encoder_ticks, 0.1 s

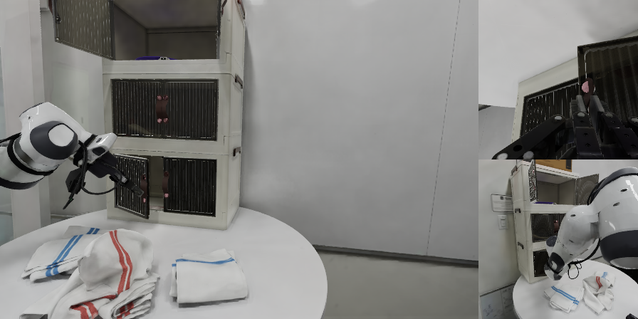R joints 66 74 -55 -104 36 168 51, 724 79 144, 53 -48 -70, 67 75 0, 10. Camera 47 -354 347, 98 16 -12, 16 -99 3
2798,2886,1418,866,2461,3963,2634,10

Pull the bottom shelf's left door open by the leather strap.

2822,2885,1417,850,2467,3958,2648,0
